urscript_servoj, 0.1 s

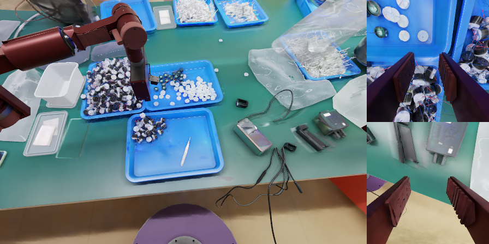R joints 56 21 -39 -98 102 87 -6, 437 -562 155, 0 -1 -100, 50 -87 1, 43. L joints -14 78 -3 -77 -86 91 17, 609 142 84, 1 0 -100, -99 -15 -1, 27. Base. Head 0 60. Camera 185 0 610, 50 1 -87, 0 -100 -1
servoj([0.9834, 0.3707, -0.6733, -1.7086, 1.7876, 1.5176, -0.0984]) # right
rq_move(136) # right
servoj([-0.2397, 1.3692, -0.0527, -1.3355, -1.4967, 1.5928, 0.2929]) # left
rq_move(180) # left
set_base([0.000, 0.000, 0.0000])
set_head([0.0011, 1.0479])

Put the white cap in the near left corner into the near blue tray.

rq_move(139) # right
servoj([-0.2368, 1.3774, -0.0486, -1.3243, -1.4951, 1.5868, 0.2925]) # left
rq_move(183) # left
set_base([0.000, 0.000, 0.0001])
